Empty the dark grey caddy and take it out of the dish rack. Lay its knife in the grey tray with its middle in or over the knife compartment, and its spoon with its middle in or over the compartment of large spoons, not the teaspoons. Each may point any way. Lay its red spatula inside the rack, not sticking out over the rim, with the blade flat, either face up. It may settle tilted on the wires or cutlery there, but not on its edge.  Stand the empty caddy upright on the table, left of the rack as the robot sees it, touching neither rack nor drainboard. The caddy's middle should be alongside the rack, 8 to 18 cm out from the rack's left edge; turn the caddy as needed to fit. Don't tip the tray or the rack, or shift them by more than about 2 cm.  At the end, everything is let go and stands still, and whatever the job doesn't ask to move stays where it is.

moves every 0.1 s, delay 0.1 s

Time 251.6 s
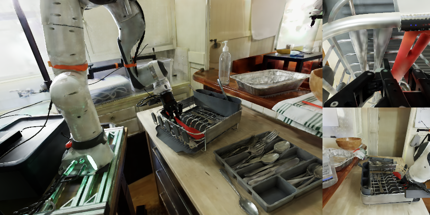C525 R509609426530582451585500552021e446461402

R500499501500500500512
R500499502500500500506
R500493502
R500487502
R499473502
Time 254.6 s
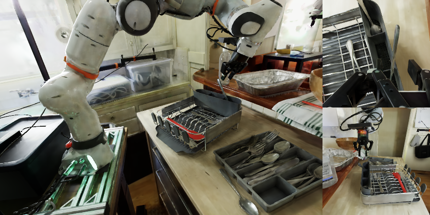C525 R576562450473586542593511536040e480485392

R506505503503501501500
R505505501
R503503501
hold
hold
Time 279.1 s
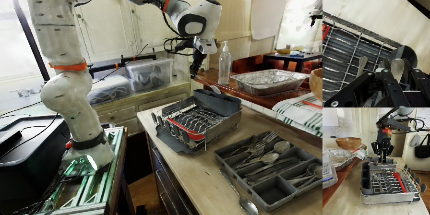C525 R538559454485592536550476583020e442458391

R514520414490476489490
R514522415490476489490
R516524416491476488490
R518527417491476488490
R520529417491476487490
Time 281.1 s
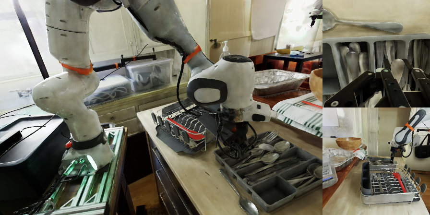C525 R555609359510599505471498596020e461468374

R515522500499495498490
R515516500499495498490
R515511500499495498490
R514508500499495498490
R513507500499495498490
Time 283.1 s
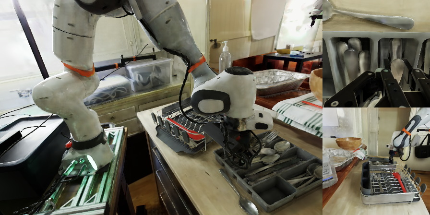C525 R559614359512599504466500594020e467472373

R498498500
R498498501
R498498501
R498498501
R498499501
R498500501
R498500501
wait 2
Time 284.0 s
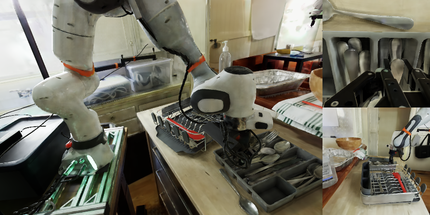C525 R558614359512599504466500594020e467472373

hold
hold
hold
R500500500500500500514
R500500500500500500508
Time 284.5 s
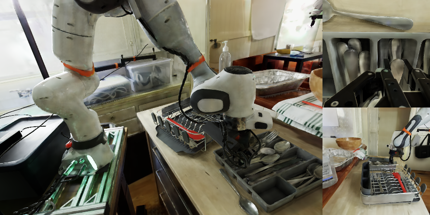C525 R558614359512599504467500594020e467472373

R500499500500500500508
hold
R500493500
R499487500
R499473501
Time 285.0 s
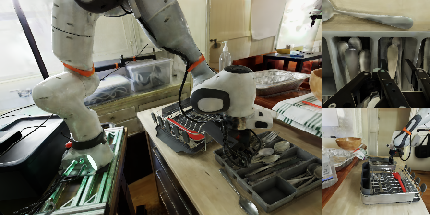C525 R559613359513599504467501594028e465470374

R497462501
R497448509501503501540
R497440516501506502540
R498444539501514503540
R499453559501521503540
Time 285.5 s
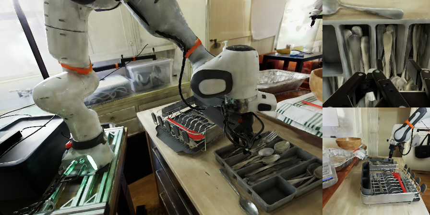C525 R560595362513599504473500596048e458465377

R501465575501527504537
R502475582501530504528
R503480582501531505519
R506482579501532505511
R510482577501533505500
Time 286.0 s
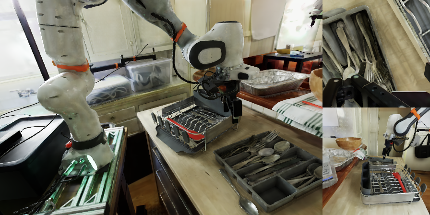C525 R559584394510600501509498600084e451461385

R512483578501533504500
R514485580501533504500
R515489582501533505500
R517493583501533505500
R518497583501532506500
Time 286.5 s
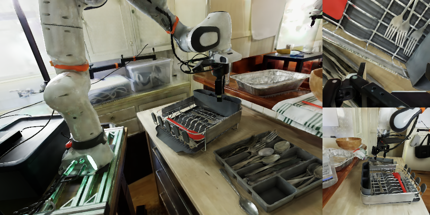C525 R560575424506600500550497587084e452462393

R519500577501530505500
R519501572501527505500
R518503560501523505500
R516503552501519505500
R514504539501514504500
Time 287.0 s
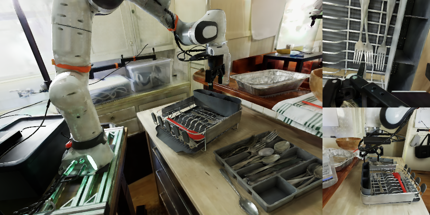C525 R563573449503600499576498565084e458467401

R512505531501511504500
R510506521501506504500
R508506514501503503500
R506506510501501503500
R505506508501501503500
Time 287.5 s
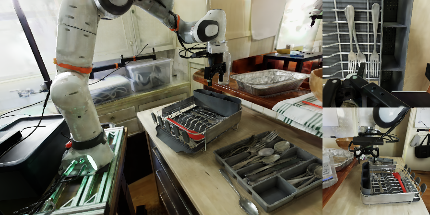C525 R565572455502600499581499558084e461470405

R504506508501500503500
R504506508501500503500
R504506508
R503505507
R501503506
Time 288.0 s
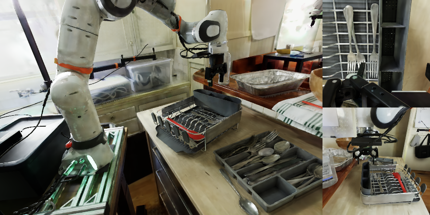C525 R566574456500600499582500558084e463472405

R500500504
R499498501
R498497500
R498498499
R498499498
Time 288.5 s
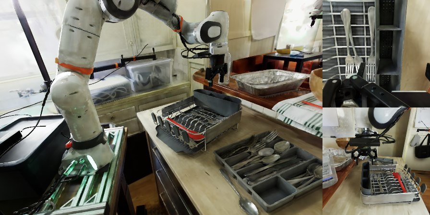C525 R566574458500600500582500557084e464473406

R498499498
R498499498
R498499498
R498499498
R498499498
R498499498
R498499498
R497500498
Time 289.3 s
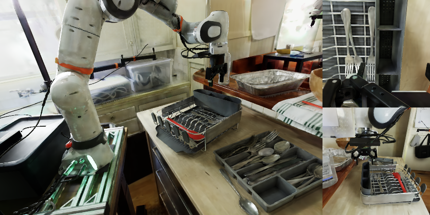C525 R566574458500600500581500558084e464473406

R498500498
R498501499
hold
hold
hold
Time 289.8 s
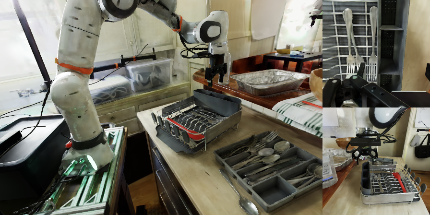C525 R565574457499600500581501558084e463472406

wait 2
R501505501
R501511501
R502520501
R504528502
R505536502
R507541503
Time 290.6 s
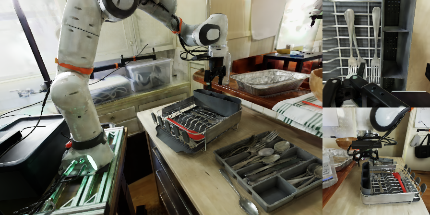C525 R564579456498600499581502558084e464473406

R508540503
R508537503
R508529503
R508522503
R508514503
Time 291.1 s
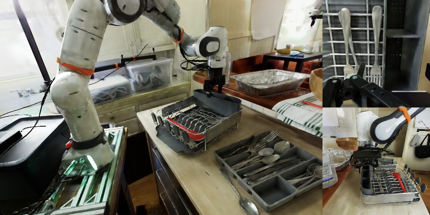C525 R564591456498600499581502558084e467476408

R508508503
R508506503
R508505503
R508505503501500498460
R508504503501500498460
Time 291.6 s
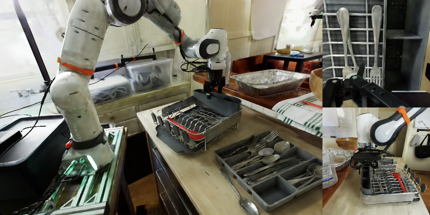C525 R564592456499600500581501558082e468477408

R506504502500500499460
R504503502500500499460
R504500501500500499460
R503498501500500500460
R502490500500500500460
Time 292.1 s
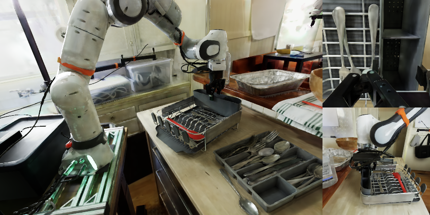C525 R565593457500600500581500558051e468477408

R501482500500500500460
R500468499500500500460
R499453499
R498440498
R497433497
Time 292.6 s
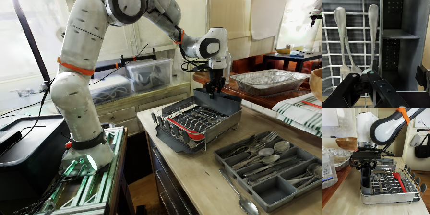C525 R565587457500600500581500558051e466476407

R496439497
R495449497
R495465497
R495479497
R495487497
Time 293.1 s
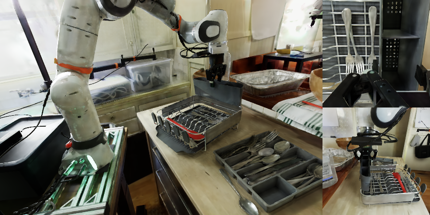C525 R566572457501600501581498558051e462471405

R495491497
R495491497
R496491497
R497491498
R498491499
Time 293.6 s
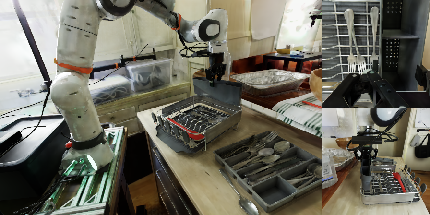C525 R565571456500600501581500558051e462471405

R499494499
R499497500
hold
hold
hold
